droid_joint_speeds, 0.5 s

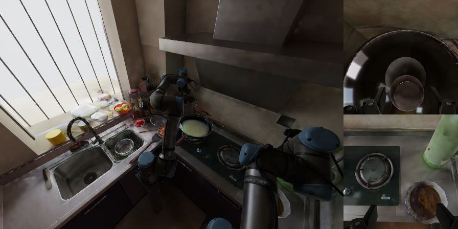R joints -72 -55 -110 -79 84 14, 376 -321 621, 47 2 -88, 4 -100 0, 87. L joints -59 -126 -54 -77 85 22, 768 549 478, 26 4 -96, 14 -99 0, 65. Camera -229 -182 1176, 57 54 -62, 68 -73 0

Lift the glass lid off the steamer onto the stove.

[0.00, 0.00, 0.00, 0.00, 0.00, 0.00, 0.00, 0.00, -0.01, 0.02, -0.03, 0.01, 0.00, 0.92]
